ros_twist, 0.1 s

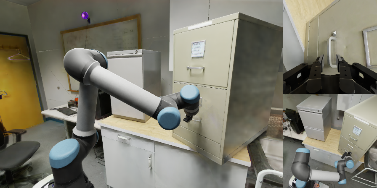R 529 -404 264, 76 13 -64, 64 -29 71, 26. Camera -249 -574 580, 81 54 -23, 54 -84 -4

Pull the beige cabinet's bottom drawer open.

twist: {linear: {x: -0.010, y: -0.003, z: 0.014}, angular: {x: 0.00, y: 0.00, z: 0.00}}
gripper: {position: 0.026}
